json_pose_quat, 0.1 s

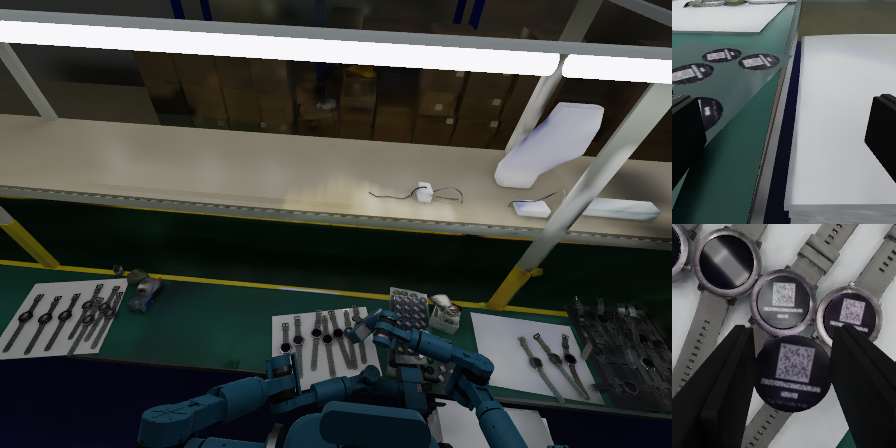R 522 -2 76, 27 29 -92, 74 -67 0, 31. L 344 -318 15, 10 -96 -27, -100 -10 0, 72. Camera -73 59 1272, 70 5 -71, 9 -100 3
{"right": {"position": [0.522, -0.002, 0.076], "rotation": [0.080, -0.896, -0.396, -0.184], "gripper": 0.031}, "left": {"position": [0.344, -0.318, 0.015], "rotation": [0.405, 0.589, -0.535, 0.450], "gripper": 0.072}}

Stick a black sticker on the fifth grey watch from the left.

{"right": {"position": [0.518, 0.043, 0.078], "rotation": [0.083, -0.891, -0.404, -0.188], "gripper": 0.020}, "left": {"position": [0.344, -0.317, 0.015], "rotation": [0.404, 0.589, -0.536, 0.450]}}
